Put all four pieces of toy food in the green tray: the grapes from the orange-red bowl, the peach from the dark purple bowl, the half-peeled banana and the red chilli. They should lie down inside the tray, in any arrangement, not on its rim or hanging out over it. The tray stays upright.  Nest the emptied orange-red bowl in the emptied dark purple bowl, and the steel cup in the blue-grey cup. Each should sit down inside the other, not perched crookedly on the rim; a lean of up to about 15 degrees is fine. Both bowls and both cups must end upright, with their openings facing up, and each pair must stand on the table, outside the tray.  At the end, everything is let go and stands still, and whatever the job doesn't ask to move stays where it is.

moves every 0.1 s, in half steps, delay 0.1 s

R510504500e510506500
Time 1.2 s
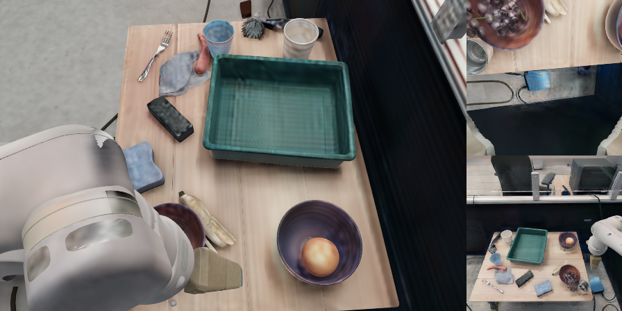C563 R481628266513599496401513499154e387530250

R540512506502498500500e536520500
R580528512506494500500e574540503
R611544521508492500500e608558511
R631560530506492502500e631574524
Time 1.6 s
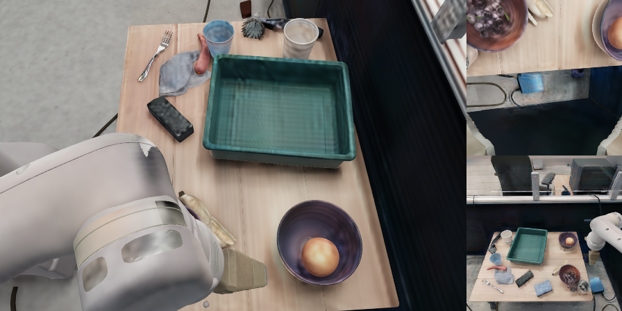C563 R496631267514599500401514497154e398537252

R642574540504490502500e644584538
R642584548502488504500e646590554
R634584552498486504500e639592568
R620580557496486502500e623586575
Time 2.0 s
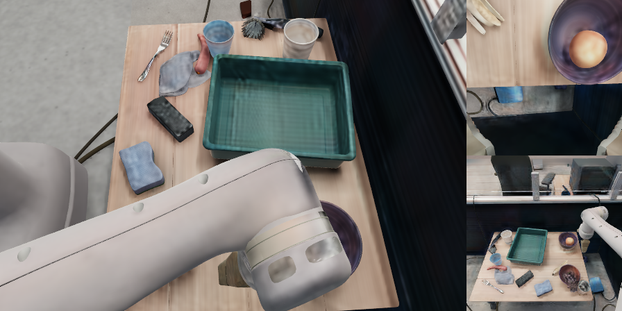C563 R524644274513599502401513489154e423552260

R598570556494488502500e599576572
R572556547494490502500e575560563
R543536532496494500500e544538542
R517516515e519516517
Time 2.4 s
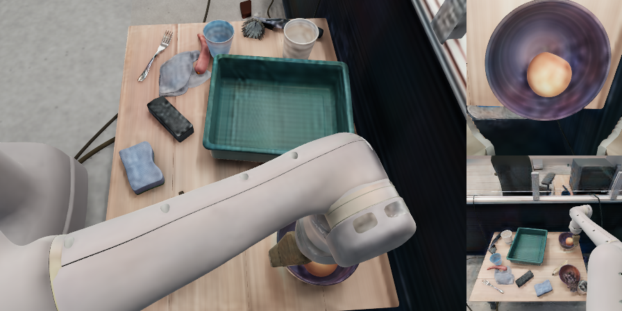C563 R540655282513599499402512482154e439563271

R504504502
hold
hold
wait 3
R502528500500500500460
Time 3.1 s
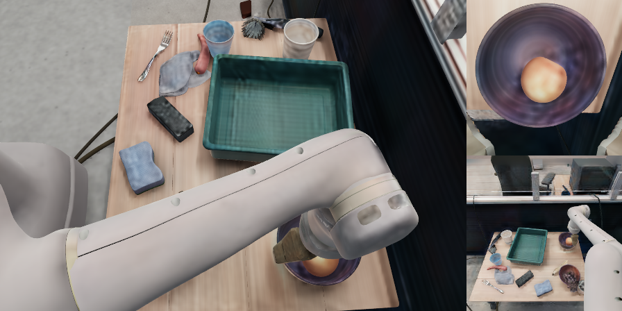C563 R540655283513599499402512482154e441566272

R504546500500500500460
R502550500500500502460
R502528500500500502460
R502524502500500500469
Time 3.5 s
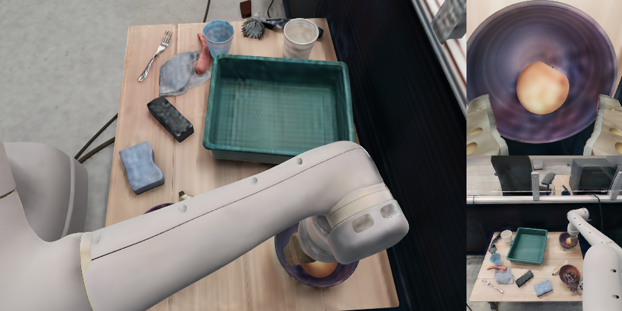C563 R541663283512599499402512482093e442569273

R502524502500500500486
R500524502
R502520500
R504514500
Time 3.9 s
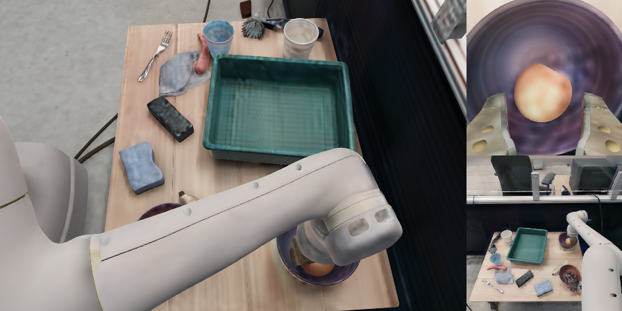C563 R541667283512599499402512482079e443571273

R502514500
R502512502
R502512502
R502512500
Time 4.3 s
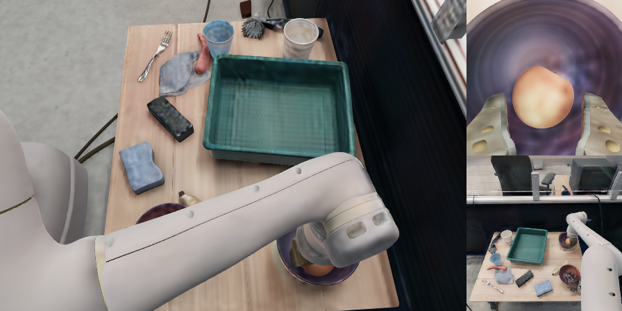C563 R541670283512599499402512482079e443573273

R502508500
R502504500
hold
hold
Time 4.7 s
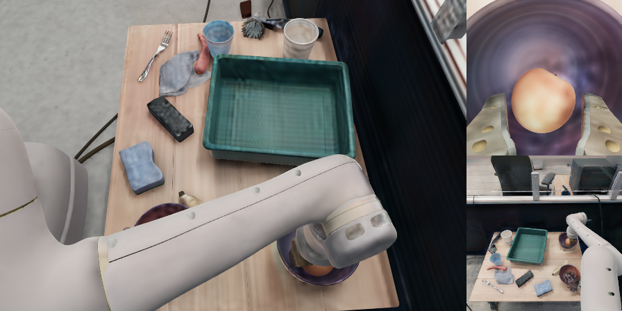C563 R541671283512599499402512482079e444573273

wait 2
R500500500500500500460
R500500500500500500460
R500500500500500500460
R500500500500500500460
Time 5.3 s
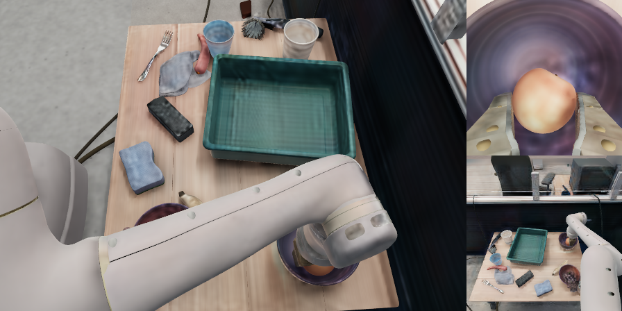C563 R541671283512599499402512482065e444574273

R500500500500500500460
R500500500500500500460
R500474500
R500450500
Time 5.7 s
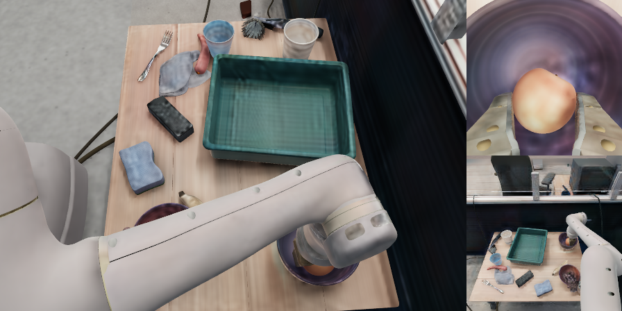C563 R541670283512599498402511482065e443572273

R502430508
R501428514
R494428536
R490430556
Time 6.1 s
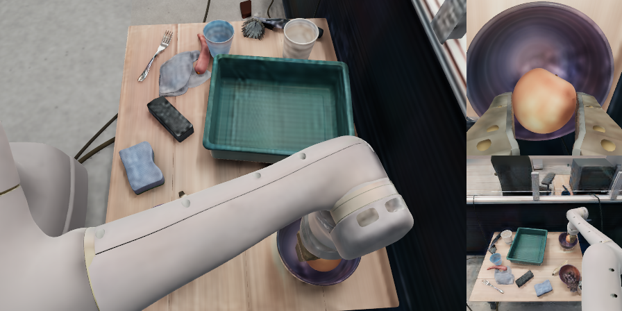C563 R541657285512599498402511483065e442566274

R487428577504498500490
R484428587
R484428593
R482428595
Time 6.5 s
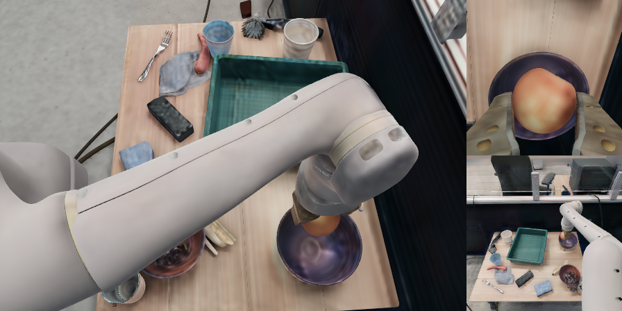C563 R537645301511599500402511483065e441557278

R482428595502498500490
R482428595
R489456560e497462528
R497482524e497476514
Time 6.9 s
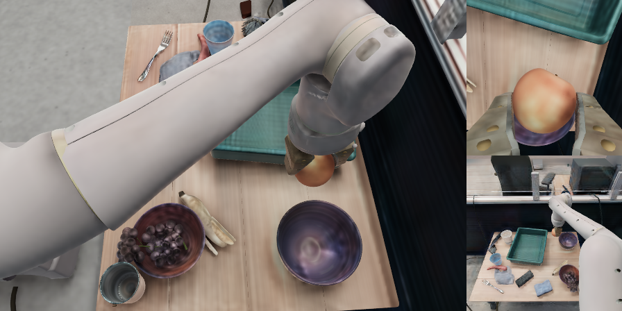C563 R534633318511599501402511482065e440550283

R500494496
R498494502
R498496502
R498496502
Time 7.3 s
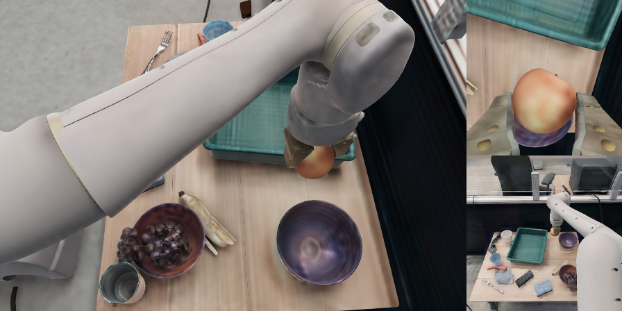C563 R534633317511599500402511482065e440548284

hold
hold
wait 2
R501518530e510508510
R499564610502502502490e536530546
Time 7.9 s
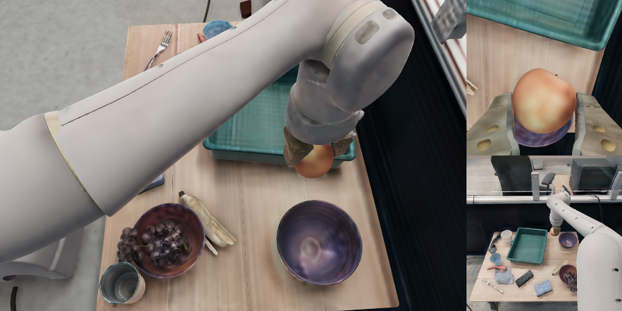C563 R535633318512599500402512483065e442550288

R487622714e564556591
R458662782502494504490e579576626
R460606686502492504490e548550584
R444598676504492504490e538550586
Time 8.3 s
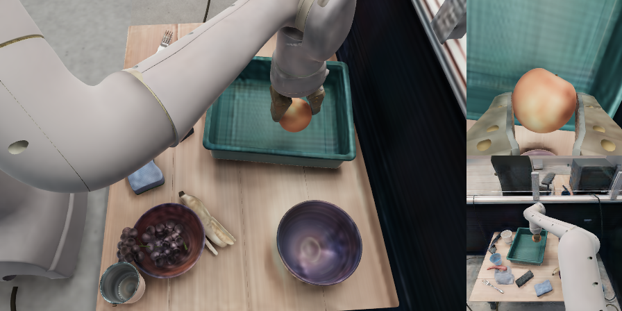C563 R529656361510599502402510482065e451559303

R438600681e536552594
R422596675504492506490e532550589
R461544576502494504490e514524541
R493512512
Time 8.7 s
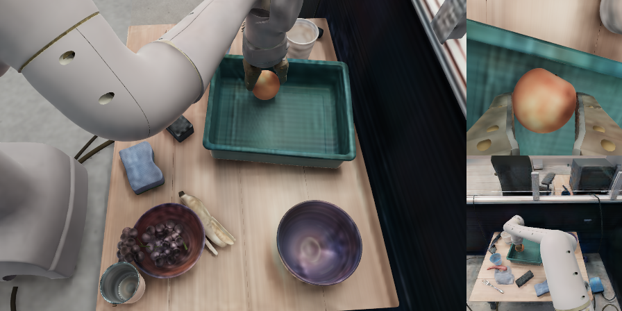C563 R520670387510599504402510482065e456566316

R500504498
R500504500
R500504500
R500504500
hold
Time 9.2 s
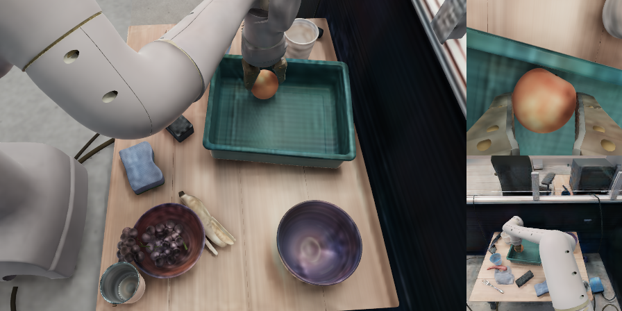C563 R520671387510599504402510482065e457566317

hold
hold
R500498500500500500515
R500498500500500500515
R500460500500500500513
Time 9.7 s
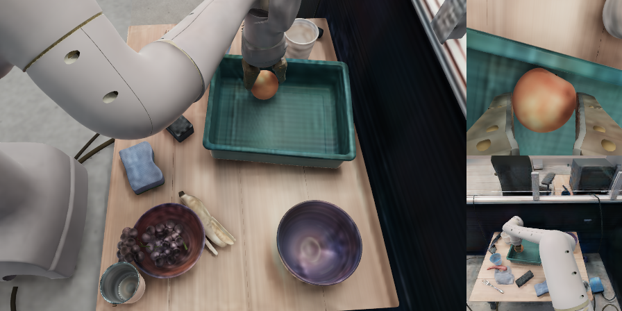C563 R520671387510599504402510482076e456565317

R500422500
R504398504
R502400504
R496414510496496498500
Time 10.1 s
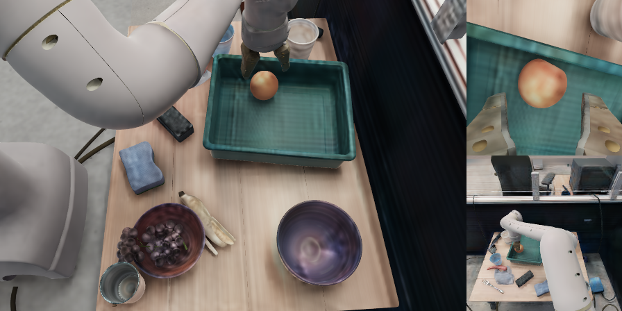C563 R519655387509600503402509482078e454559317

R491424518494494498500
R481436531492494498500
R474442535492494498500
R483466525496496500500
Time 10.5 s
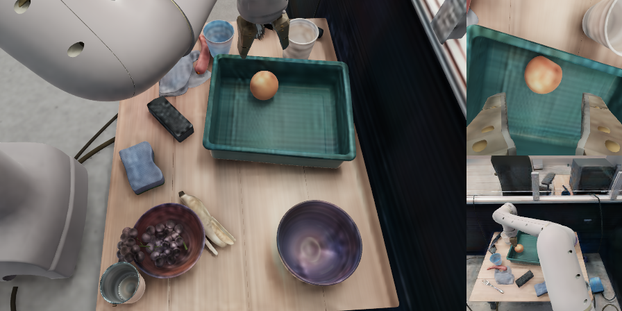C563 R516642392510600498403509478078e452553320

R493486512e495480514
R500496500e496486506
R502496500
hold
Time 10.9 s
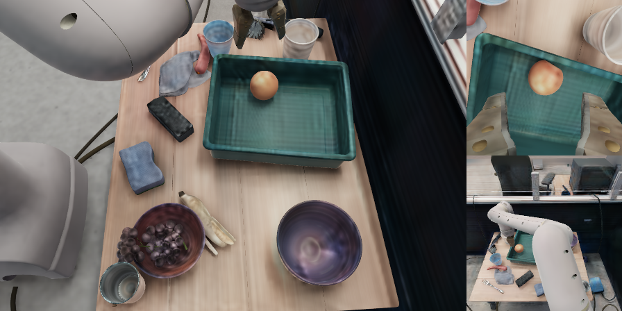C563 R515641393509600498403509477078e451550323

hold
R494504510498498500500e500496510
R476518539494492502500e502492540
R453538576490488504500e502488580
R429552605486484505500e497484618
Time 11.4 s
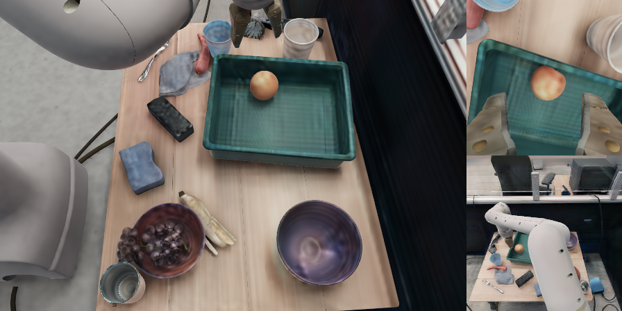C563 R511645400508600495404507474078e451549332

R413556618484480505500e486480646
R405552622482480503500e471476663
R405542618480484499500e453474668
R407530610482488495500e439472663
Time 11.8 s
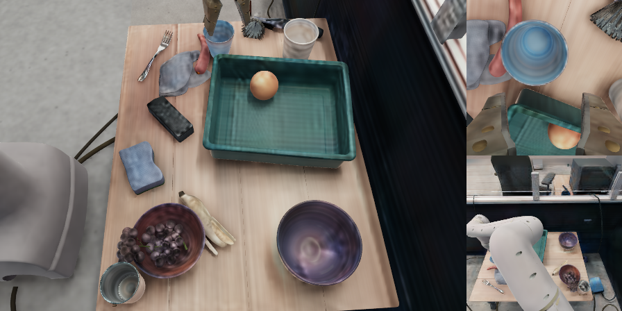C563 R493656422506598483407499463078e446545359

R414518598484490493500e429472647
R428506581488492493500e429476621
R445500562492494494500e438480591
R466496537496498496500e458488554
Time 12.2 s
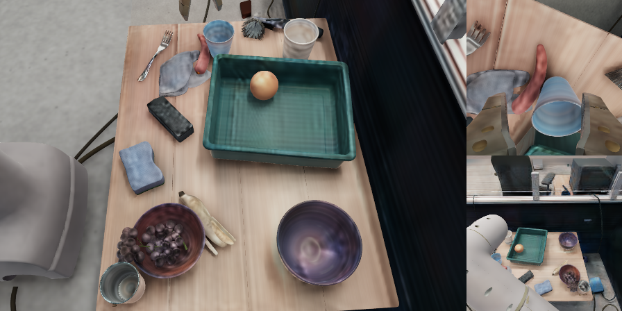C563 R478659438511596475409499459078e435541382

R485496517e481494523
R500496504
hold
hold
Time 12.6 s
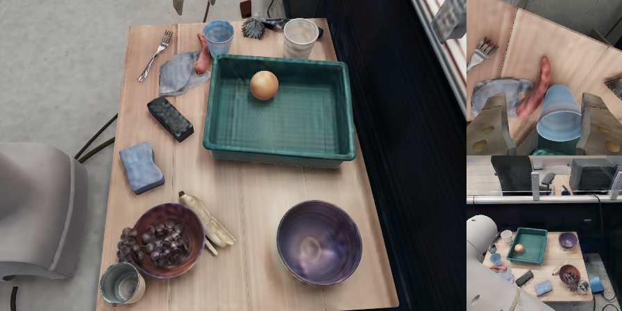C563 R476658440511596475409500459078e432540388

hold
R504526494e504510506
R509574482e511532515
R509592470e515540517
R505556474e510526510
R503516488
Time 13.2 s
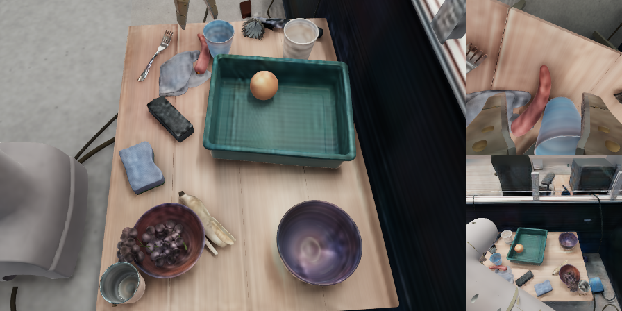C563 R477670437511596475409500458078e433544389

R502502496
R502502496
R502504496
R502504496
R502502496
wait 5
R502516496500500500460
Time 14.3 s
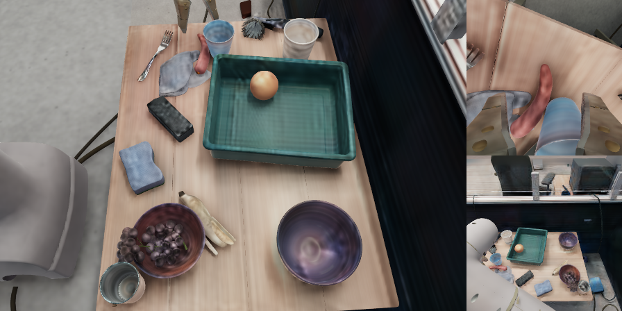C563 R478671437511596475409500459078e433545390

R504530492500500500460
R502534490498500500473
R500528494498500500492e525526485
R500522496e527524477
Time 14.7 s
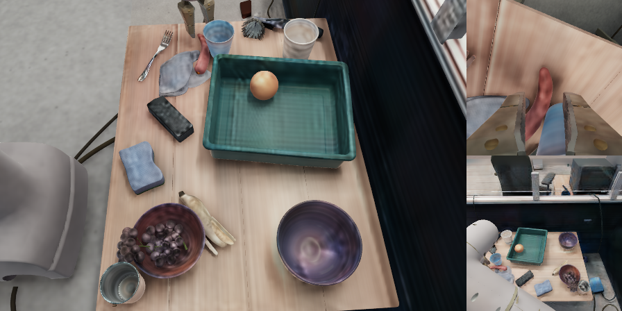C563 R479676435513596474409501458039e435548390

R498516496
R500512498
R500510502
R498510502e517514485
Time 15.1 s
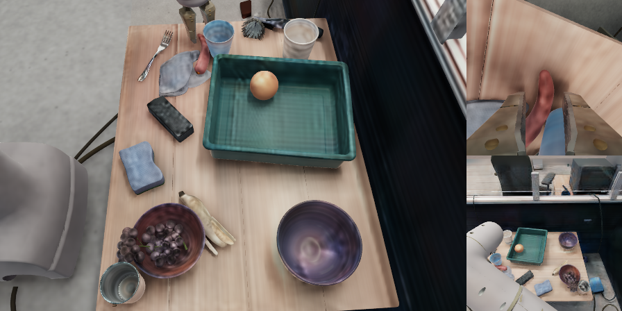C563 R479679434512596474409500459038e438551387

R500510502e519516481
R498512498
R498506500
R498502504
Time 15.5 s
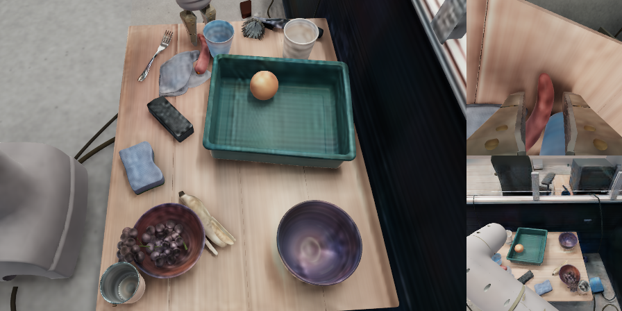C563 R479681433512596474409500459038e440553386

R498500504
R498500504
R498500504
R498500504
R498498504
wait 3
R500500502502500500462
R500500500500500500462
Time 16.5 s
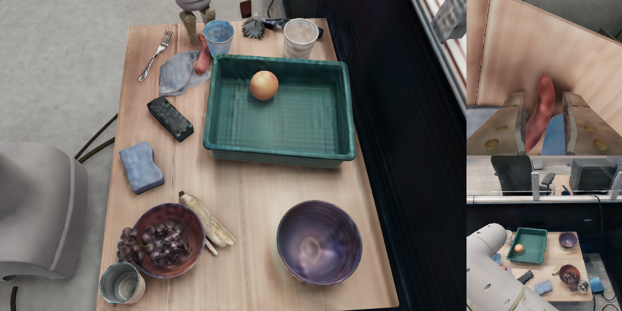C563 R479681434511596475409500459024e440553386

R500498498500500500476
R500498498500500500483
R502500500500500500483
R500500500500500500483
R496480500
R490460500
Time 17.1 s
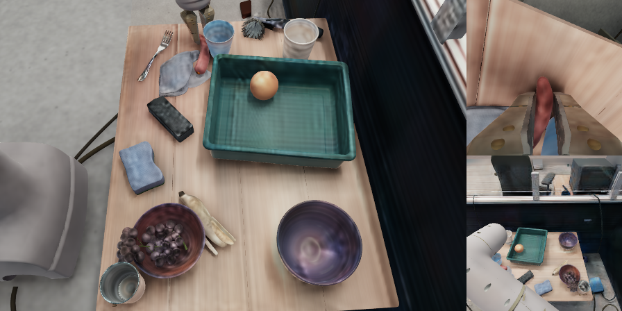C563 R479680434512596474409500459018e440551384

R482426501
R474408501
R474398505e492446456
R474398505e492452454
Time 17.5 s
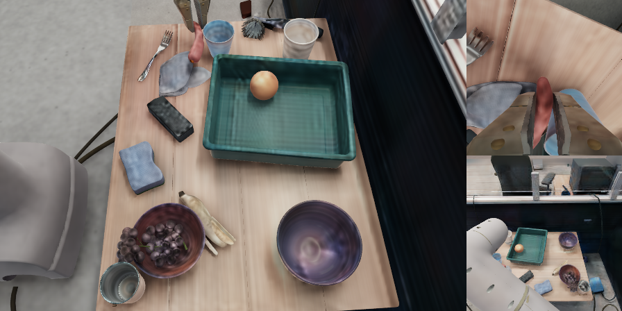C563 R474664433512596474409500459018e438543380

R486438503
R496476504
R498500498
hold
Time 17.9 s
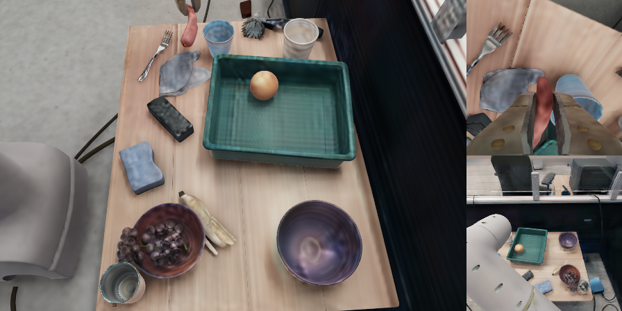C563 R473656433512596475409500459018e438539374

hold
R512496495500498500490e506502490
R551482480504494498490e522506461
R604462457508492492490e540510420
R648440422511494486490e549514382
R675422390513496485490e546516358
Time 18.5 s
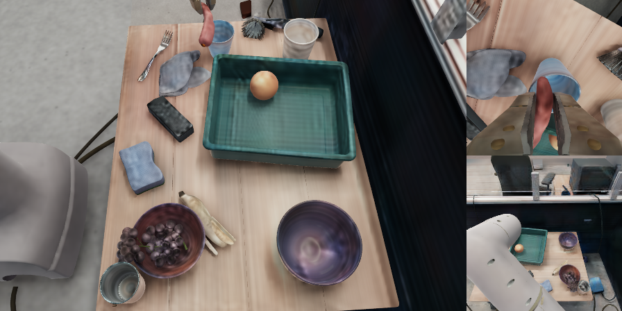C563 R491648426519596480413507452018e443540361

R685408356511500482490e537516343
R678402330507506480490e525514343
R650408324505512480490e512512358
R611424343503512484490e501508386
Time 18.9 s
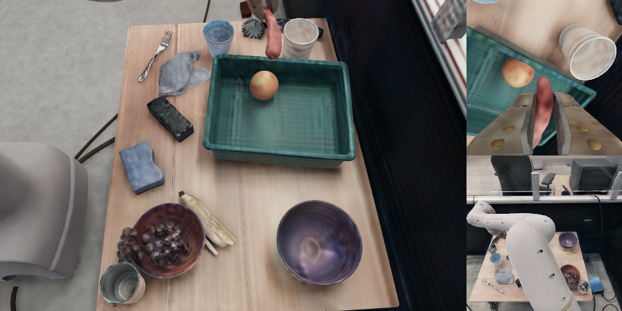C563 R526629396533593484414522453018e449543336

R565452395502508492490e497506428
R526480455e499502470
R504496490
hold
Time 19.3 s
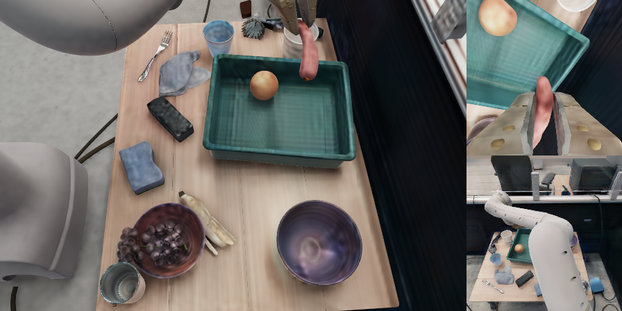C563 R534623383535592484414525456018e449545324

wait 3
R516530503e512518509
R548608502502500502490e535566526
R576704493e558622541
R579764481e564658549
